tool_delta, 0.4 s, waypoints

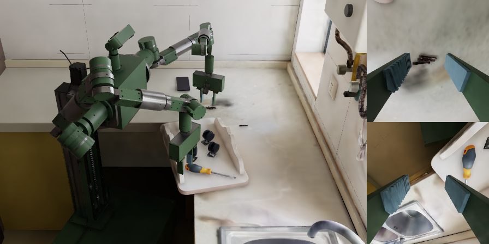R 6 1058 1256, 0 100 0, 50 0 86, 59. L 124 1171 1903, 0 100 0, -92 0 39, 56. Camera 1226, 0 56 83, 100 0 0

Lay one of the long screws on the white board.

R500500500500500500499 L500502540500500524501
